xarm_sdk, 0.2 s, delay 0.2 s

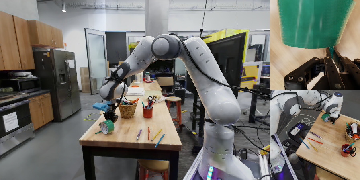R 626 62 15, 0 1 -100, 100 0 0, 10. Camera -63 636 440, 62 -76 -19, -78 -63 -1
arm.set_servo_cartesian([626.0, 61.9, 14.6, -180.0, -0.5, 89.8])
arm.set_gripper_position(101)

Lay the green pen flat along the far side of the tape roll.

arm.set_servo_cartesian([626.4, 61.1, 13.3, -179.8, -0.3, 89.7])
arm.set_gripper_position(25)
